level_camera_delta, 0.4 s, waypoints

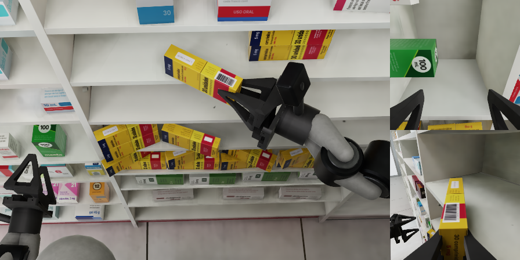R 49 636 344, -87 2 49, 49 2 87, 16. L -309 899 314, 6 -1 100, 0 -100 -1, 70. Camera 810, 0 92 40, 100 0 0

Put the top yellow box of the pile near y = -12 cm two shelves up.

R494498516502506499494 L499500500499500500499
